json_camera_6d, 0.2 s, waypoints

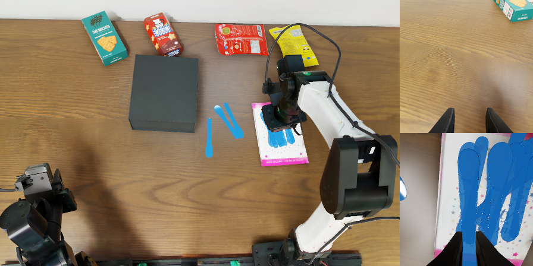R 208 -21 933, -7 32 94, 96 -23 15, 11. L -340 98 775, -23 -66 72, 97 -20 13, 25. Camera 924, 7 -34 -94
{"right": {"position": [0.208, -0.021, 0.933], "rotation": [-0.263, -0.919, 0.295, 0.962, -0.228, 0.147], "gripper": 0.011}, "left": {"position": [-0.340, 0.098, 0.775], "rotation": [-0.057, -0.726, -0.685, 0.971, -0.200, 0.131], "gripper": 0.025}}

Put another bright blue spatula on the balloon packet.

{"right": {"position": [0.212, -0.009, 0.953], "rotation": [-0.259, -0.907, 0.333, 0.964, -0.218, 0.154], "gripper": 0.000}, "left": {"position": [-0.340, 0.098, 0.775], "rotation": [-0.058, -0.727, -0.685, 0.971, -0.200, 0.130], "gripper": 0.025}}
